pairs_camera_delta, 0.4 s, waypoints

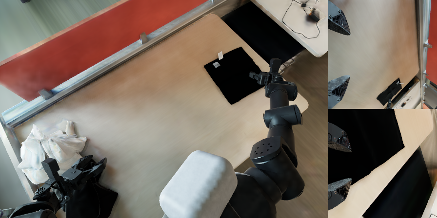R 593 -234 1283, 0 -43 90, 100 0 0, 55. L -281 209 872, 46 -44 77, 86 1 -50, 81. Camera 1130, 0 -35 -94

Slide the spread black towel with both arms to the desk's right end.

R: position x=+0 y=-3 z=-23 rotation rx=-0.5 ry=+0.5 rz=+0.3 grip=+1 | L: position x=+0 y=+0 z=+0 grip=+1
